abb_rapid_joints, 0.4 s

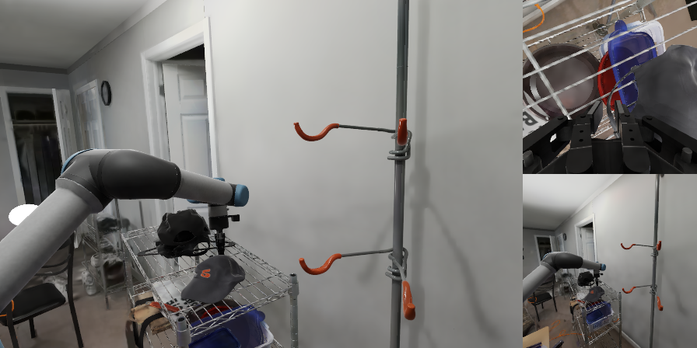R joints -152 -35 54 -97 -99 54, 635 439 22, -11 -23 -97, -42 -87 26, 18. Camera 133 -517 497, 59 79 -15, 80 -60 -4
MoveAbsJ [-152.5,-35.2,53.9,-96.9,-99.1,54.0], vmax, fine, tool0;
g_MoveTo 17.9;

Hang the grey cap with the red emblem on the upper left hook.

MoveAbsJ [-152.7,-35.5,54.5,-97.2,-99.1,53.7], vmax, fine, tool0;
g_MoveTo 0.0;
